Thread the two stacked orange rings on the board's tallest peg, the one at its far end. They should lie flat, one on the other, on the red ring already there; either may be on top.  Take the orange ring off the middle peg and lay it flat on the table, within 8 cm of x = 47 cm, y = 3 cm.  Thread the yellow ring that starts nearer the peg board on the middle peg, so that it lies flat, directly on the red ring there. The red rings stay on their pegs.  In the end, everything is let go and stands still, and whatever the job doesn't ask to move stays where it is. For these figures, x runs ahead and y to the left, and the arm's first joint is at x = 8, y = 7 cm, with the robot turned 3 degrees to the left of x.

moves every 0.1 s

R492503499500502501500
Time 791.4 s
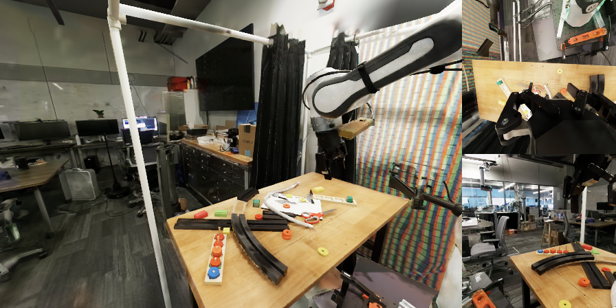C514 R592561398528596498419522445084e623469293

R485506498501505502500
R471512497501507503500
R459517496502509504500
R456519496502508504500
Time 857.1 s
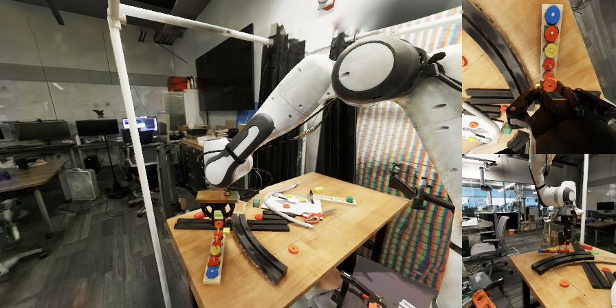C514 R485613408500600501400500505037e568487347

R496502498
R496502498
R496502498
R497502498
R498502498
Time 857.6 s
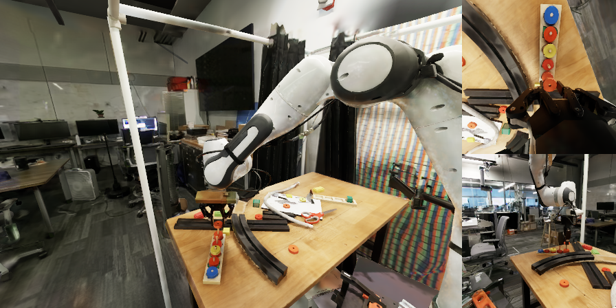C514 R484614408500600501400500505037e568488347

hold
hold
hold
hold
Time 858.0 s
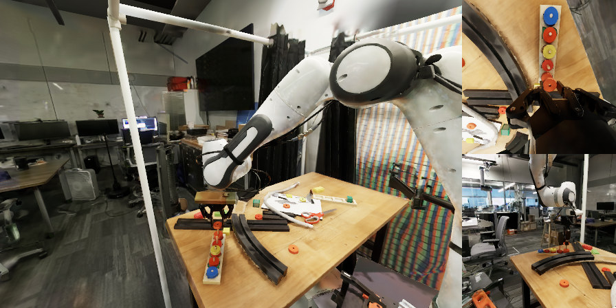C514 R484614408500600500400500505037e568488348

hold
hold
hold
hold
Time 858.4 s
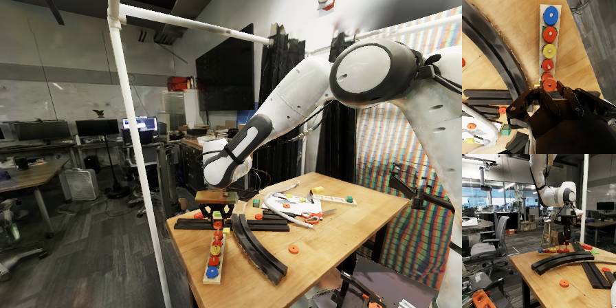C514 R484614408500600500400500505037e568488348

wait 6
R501501499
hold
R501502499
R501503499
R501504499
R500504499
R500504500
R499504500
R499504501
R498504501
R498504501
R498504502
R498503502
R498503502
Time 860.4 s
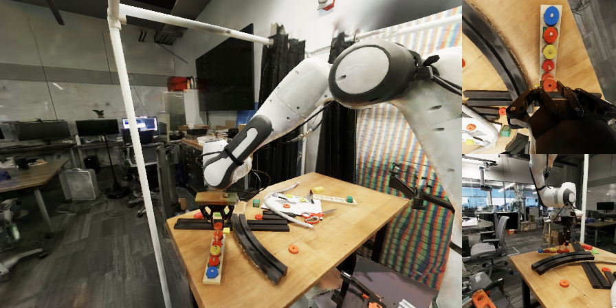C514 R484615408500600499400500505037e568488348

R498503502
R498503502
R498503502
R498503501
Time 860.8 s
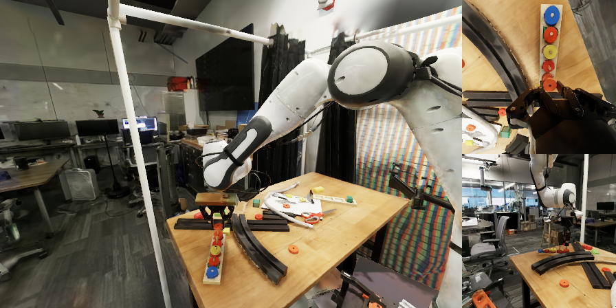C514 R484616407501600499400501505037e567489349

R498505501
R498508501
R498508501
R499509502
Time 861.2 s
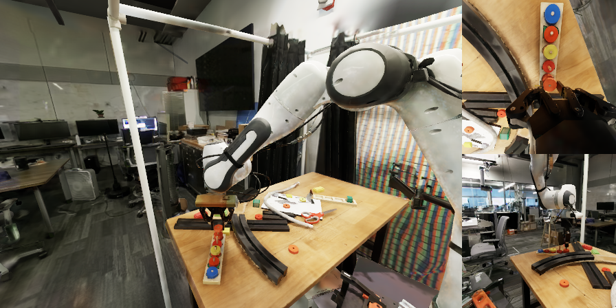C514 R484618407500600499400500505037e567489349

R499509502
R499508502
R499508502
R499509502
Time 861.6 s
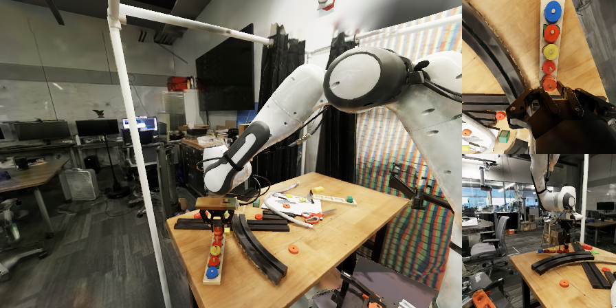C514 R484620407500600499400500505037e566491350

R499508502
R499508503
R500509503
R500507503
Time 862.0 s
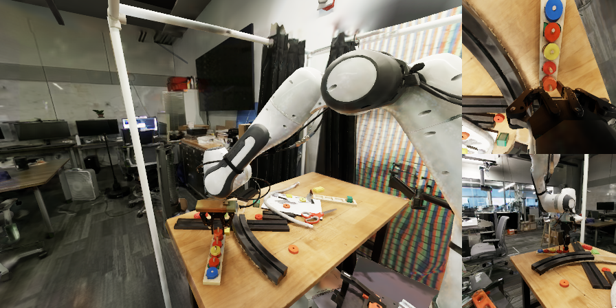C514 R484622407500600499400500505037e566491350

R500505503
R500503503
R500502503
R500502503
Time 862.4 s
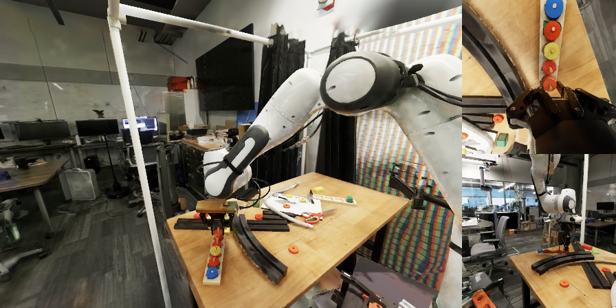C514 R484623407500600499400500504037e565492351

R500502502
R500502501
R501502500
R501502500
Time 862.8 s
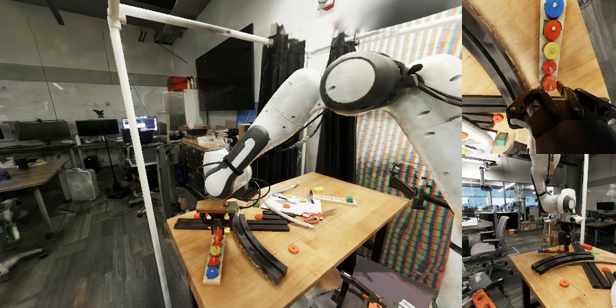C514 R484623408500600500400500504037e565492351

R501502500
R501502500
R501502500
R501502500
R501502500500501500523
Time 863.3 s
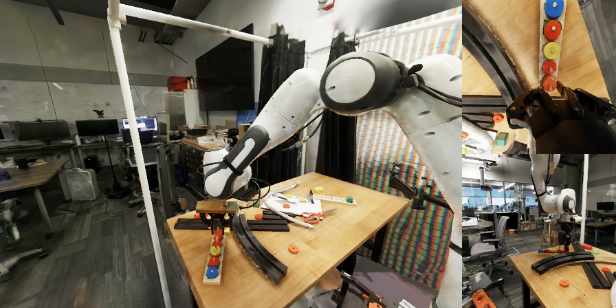C514 R484623408500600500400500504037e565492350

R501501499500501500523
R501500499500501500523
R502499498500500500516
R501488498500500500508
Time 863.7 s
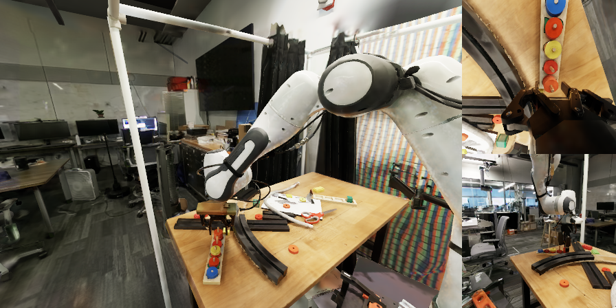C514 R484625408500600500400500505059e565493351

R500479497
R500462497
R500448497
R502440495499500499525
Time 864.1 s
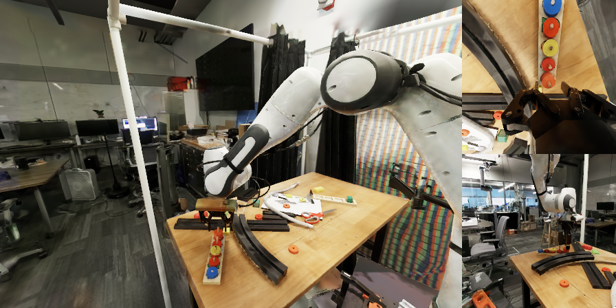C514 R483620410499600501400499505059e566491350

R504438493498500499525
R504448491498500499523
R504458489497500499515
R504472488497500499506
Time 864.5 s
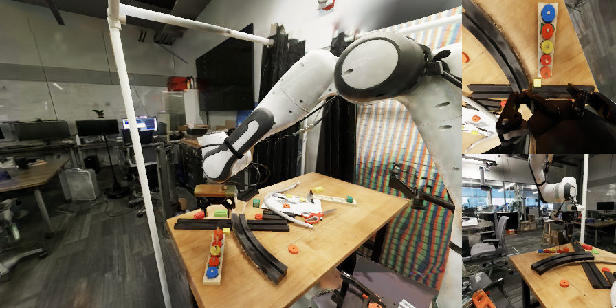C514 R484608411500600503400500505084e569486346

R503481488497500499500
R502487488497500500500
R503488488497500500500
R503488489497500500500
R503488489497500500500
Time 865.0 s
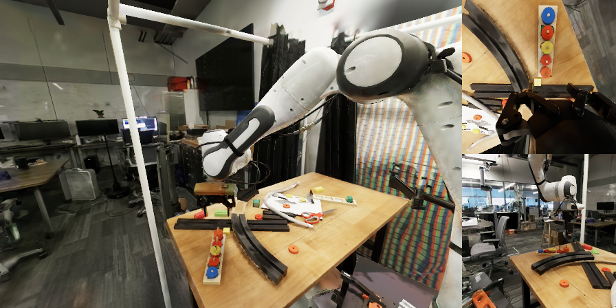C514 R484606410500600502400500505084e570485346

R503488490497500500500
R503490492
R503493495
R503498498
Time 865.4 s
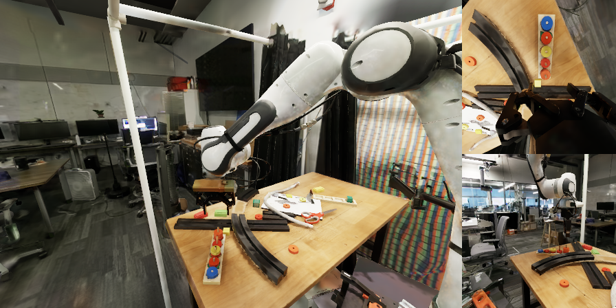C514 R484603408500600500400500506084e571484344

R503502500
R502504501
R501503501
R499502502
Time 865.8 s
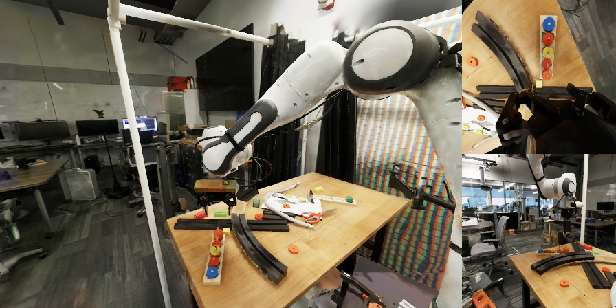C514 R485603407501600500400501506084e571484344

R497501501
R497500501
R497500501
R497501502
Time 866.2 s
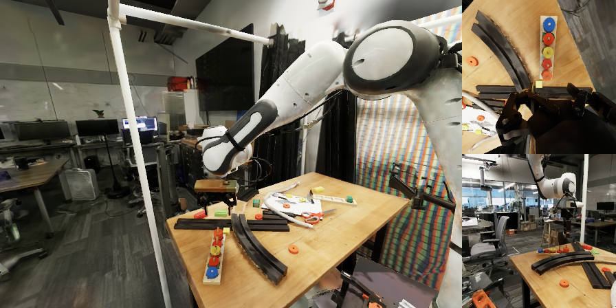C514 R485603407500600500400500505084e572484344

R498501502
R498501502
R498501502
R499501501
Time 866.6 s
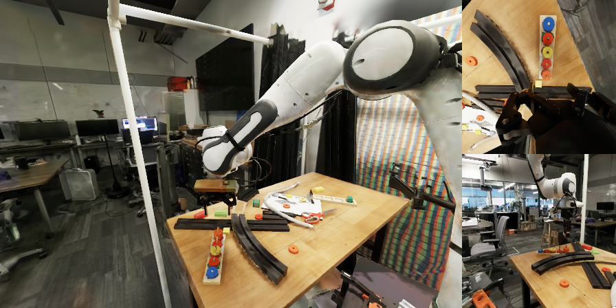C514 R485603407500600500400500505084e572484344

hold
hold
hold
hold
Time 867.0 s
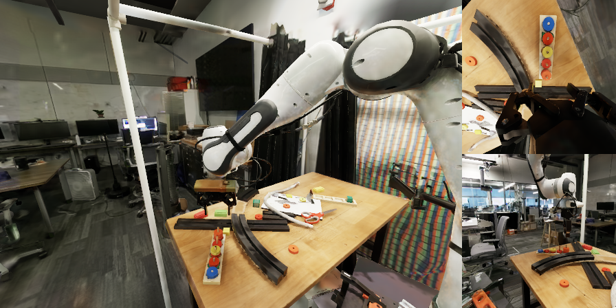C514 R484603407500600500400500505084e572484344

hold
hold
hold
hold
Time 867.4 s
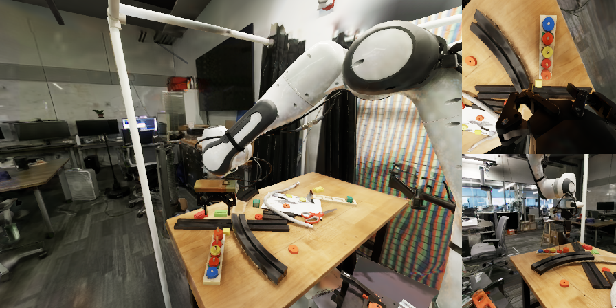C514 R484603407500600500400500505084e571484345

hold
hold
hold
hold
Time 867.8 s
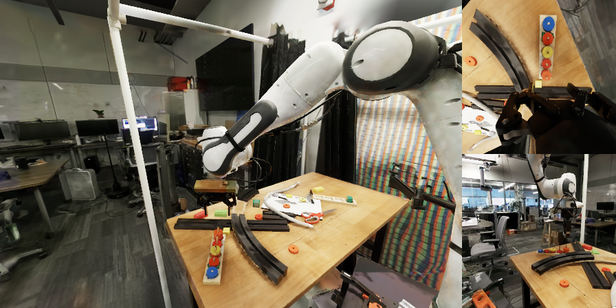C514 R484604407500600500400500505084e571484345

done
